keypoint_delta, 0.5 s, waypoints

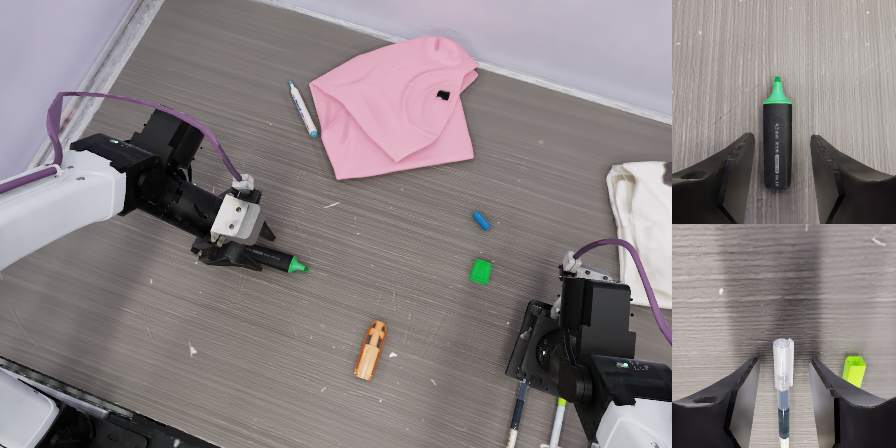R 261 722 62, 12 95 30, 94 -1 -34, 39. L -106 684 213, 80 53 -27, -32 1 -95, 42. Camera 740, 0 94 34, 100 1 0

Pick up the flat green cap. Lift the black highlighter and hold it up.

R490418544487504489496506486 L500499500498500496502500504
